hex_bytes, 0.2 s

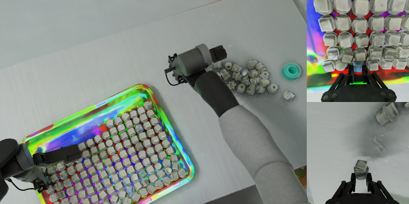R 65 1113 528, -14 93 33, 39 36 -85, 21. L -318 1121 180, 1 100 1, 41 0 -91, 17. Camera 1162, 0 94 35, 100 0 0

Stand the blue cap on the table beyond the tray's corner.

7F180F7828028F568AFFF7FE7FC7B4800800800FFF
